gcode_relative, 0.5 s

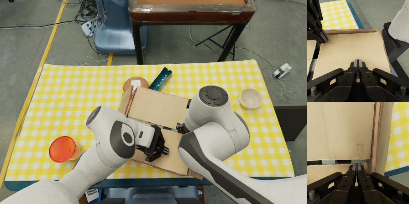R 374 -179 191, -9 0 -100, -31 -95 3, 1. L 314 -76 196, -22 -66 -72, -95 31 0, 1. Camera 228 -34 876, 40 0 -91, -1 -100 -1

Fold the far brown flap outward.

T1 G91 G1 X10.4 Y-3.1 Z2.6 A0.1 B-0.1 C0.4 S0.2
T2 G91 G1 X-3.0 Y1.2 Z0.0 A0.0 B0.0 C0.0 S0.0
